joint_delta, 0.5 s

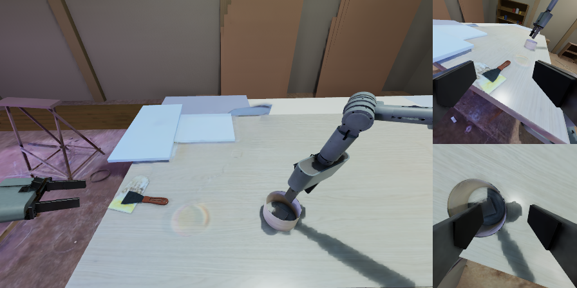R joints 50 62 -20 -85 100 71 29, 663 -263 96, 16 7 -98, 44 -90 1, 70. L joints -94 21 108 -102 -25 -56 -53, 637 430 142, 37 -87 -33, -87 -45 21, 88. Base. Camera 302 -2 578, 80 1 -61, 0 -100 -2

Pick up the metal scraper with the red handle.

R500499500500500500500499 L609614373588566489461500 B500500504
